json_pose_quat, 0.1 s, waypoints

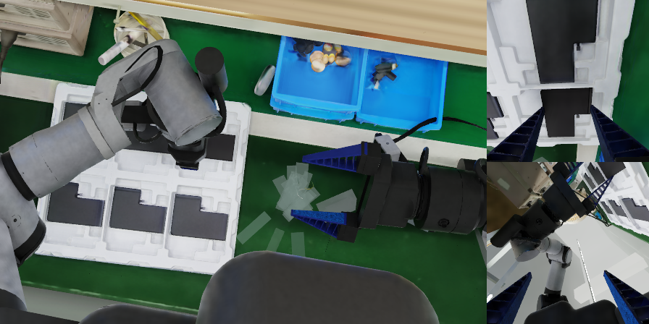R 261 -37 183, 0 100 0, -63 0 -78, 102. L 338 132 19, 0 0 -100, 100 4 0, 66. Camera 137 26 1137, 15 2 -99, 16 -99 0
{"right": {"position": [0.261, -0.037, 0.183], "rotation": [0.667, -0.667, 0.235, 0.234], "gripper": 0.102}, "left": {"position": [0.338, 0.132, 0.019], "rotation": [0.003, -0.693, -0.721, 0.000], "gripper": 0.066}}

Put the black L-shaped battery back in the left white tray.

{"right": {"rotation": [0.667, -0.666, 0.236, 0.235], "gripper": 0.103}, "left": {"position": [0.336, 0.131, 0.018], "rotation": [0.003, -0.692, -0.722, 0.003], "gripper": 0.054}}
